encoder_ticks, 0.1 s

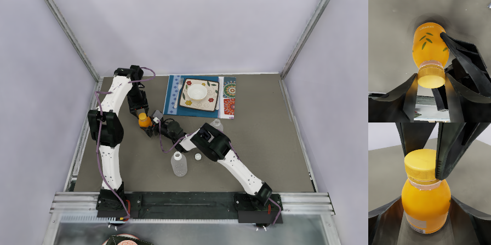R joints 51 149 85 69 -11 -1, 387 217 51, 48 87 9, 88 -48 1, 63. L joints -9 129 123 -84 1 -25, 398 225 115, 0 -1 -100, 27 -96 1, 39. Camera -141 -25 964, 50 4 -87, 1 -100 -4
2629,3741,3012,2839,1928,2041,63,1945,3513,3447,1097,2056,1769,39

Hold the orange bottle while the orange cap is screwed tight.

2628,3741,3013,2825,1924,2045,58,1945,3509,3436,1105,2055,1769,32
